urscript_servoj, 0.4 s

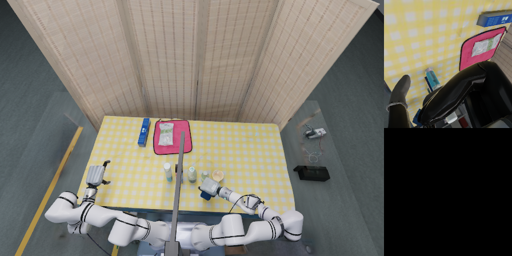R joints 9 -66 39 -119 20 -9 -158, 251 -137 149, -21 10 -97, 44 90 0, 55, tips -16 92 127, -25 137 137, -30 87 92, -42 91 72, -59 88 68. L joints -17 -55 22 -101 77 105 -1, 297 436 273, 46 -44 -77, 88 10 47, 100, tips 11 66 139, 22 155 138, 32 82 94, 39 80 74, 53 87 60. Camera -103 -29 1418, 54 1 -84, 6 -100 3
servoj([0.1599, -1.1531, 0.6890, -2.0781, 0.3530, -0.1579, -2.7515]) # right
rq_move(121) # right
set_thumb([-0.016, 0.092, 0.127]) # right
set_index([-0.025, 0.137, 0.137]) # right
set_middle([-0.030, 0.087, 0.092]) # right
set_ring([-0.042, 0.091, 0.072]) # right
set_little([-0.059, 0.088, 0.068]) # right
servoj([-0.3001, -0.9677, 0.3913, -1.7578, 1.3385, 1.8339, -0.0159]) # left
rq_move(11) # left
set_thumb([0.011, 0.066, 0.139]) # left
set_index([0.022, 0.155, 0.138]) # left
set_middle([0.032, 0.082, 0.094]) # left
set_ring([0.039, 0.080, 0.074]) # left
set_little([0.053, 0.087, 0.060]) # left

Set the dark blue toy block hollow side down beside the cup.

servoj([0.4319, -0.9130, 0.2272, -1.8692, 1.2409, -0.6275, -3.0346]) # right
rq_move(183) # right
rq_move(3) # left
set_middle([0.032, 0.081, 0.094]) # left
